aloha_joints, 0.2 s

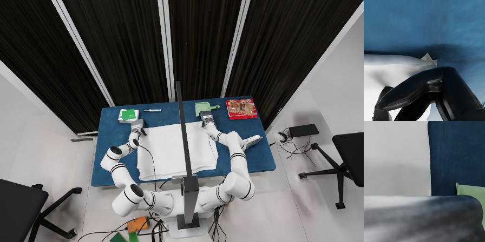R joints 67 -103 20 -42 0 25 -57, 584 -170 12, -2 42 -91, 100 6 0, 64, tips -26 87 126, -38 139 141, -42 82 97, -58 80 89, -63 82 58. L joints -57 -94 -14 -50 20 24 26, 558 237 13, 3 -49 -87, 100 6 0, 76, tips 11 77 137, 23 138 147, 29 81 92, 42 77 76, 60 72 74. Camera -182 18 1334, 51 -3 -86, -8 -100 -2
[-0.995, -1.639, -0.236, -0.879, 0.355, 0.424, 0.459, 0.78, 0.011, 0.077, 0.137, 0.023, 0.138, 0.147, 0.029, 0.081, 0.092, 0.042, 0.077, 0.076, 0.060, 0.072, 0.074, 1.178, -1.803, 0.353, -0.724, -0.005, 0.443, -0.999, 0.64, -0.026, 0.087, 0.126, -0.038, 0.139, 0.141, -0.042, 0.082, 0.097, -0.058, 0.080, 0.089, -0.063, 0.082, 0.058]

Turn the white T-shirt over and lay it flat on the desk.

[-0.993, -1.641, -0.237, -0.880, 0.358, 0.427, 0.458, 0.49, 0.009, 0.085, 0.130, 0.023, 0.126, 0.146, 0.029, 0.081, 0.092, 0.042, 0.077, 0.076, 0.060, 0.072, 0.074, 1.172, -1.794, 0.353, -0.751, -0.008, 0.458, -0.998, 0.46, -0.025, 0.090, 0.123, -0.038, 0.131, 0.141, -0.042, 0.082, 0.097, -0.058, 0.080, 0.089, -0.063, 0.082, 0.058]
